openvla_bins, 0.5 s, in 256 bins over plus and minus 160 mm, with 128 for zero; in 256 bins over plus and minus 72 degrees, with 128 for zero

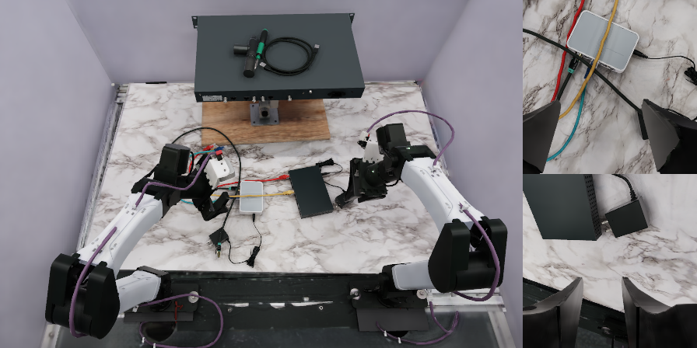R 260 60 943, -34 25 91, 94 8 33, 40. L -118 56 931, 68 2 73, 43 79 -43, 89. Camera 965, 0 -49 -87

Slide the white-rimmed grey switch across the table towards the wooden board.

128 128 128 128 128 128 114 127 127 129 128 128 127 255
